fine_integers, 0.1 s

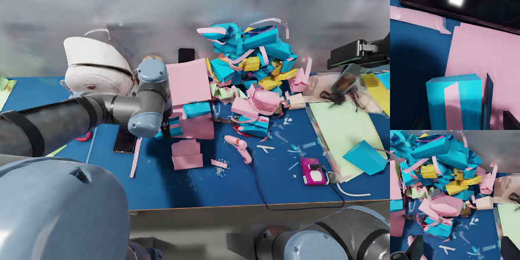R 372 -340 426, 49 0 -87, 0 -100 0, 88. L 438 88 31, 0 0 -100, 98 19 0, 88. Camera 69 5 743, 44 -4 -90, -4 -100 3
37165,-34041,42631,30336,33,8021,8751,43839,8806,3056,20001,24187,19,8752

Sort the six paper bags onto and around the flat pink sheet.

37166,-34043,42633,30335,32,8022,8755,44037,8296,3045,19950,24293,-42,8755
